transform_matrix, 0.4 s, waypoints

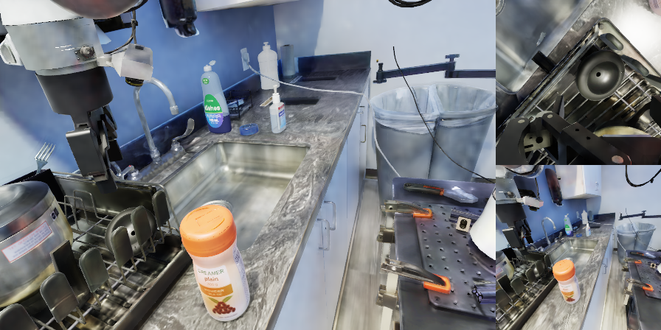R 629 262 357, 10 -5 -99, -61 79 -10, 88. Camera 267 524 542, 39 -80 -46, -92 -36 -15
matrix: -0.786 -0.611 0.098 0.629 -0.617 0.786 -0.047 0.262 -0.048 -0.097 -0.994 0.357; gripper: 0.088

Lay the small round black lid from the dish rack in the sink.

matrix: -0.752 -0.651 0.102 0.650 -0.659 0.749 -0.069 0.269 -0.032 -0.119 -0.992 0.357
